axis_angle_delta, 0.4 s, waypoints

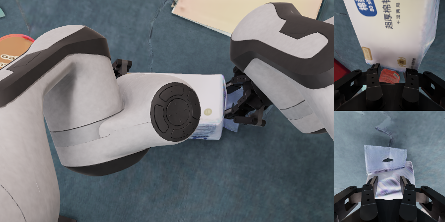R 345 -52 102, -14 45 -88, -97 -25 3, 40. L 284 164 116, 22 44 -87, -94 -14 -31, 40. Camera 72 -11 903, 27 8 -96, 28 -96 0

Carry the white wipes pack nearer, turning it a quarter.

right position: -0.8 1.4 0.3; rotation: 0.05 0.03 1.00 12.1; gripper: 4.0
left position: -3.9 -1.9 0.1; rotation: -0.12 -0.09 0.99 11.3
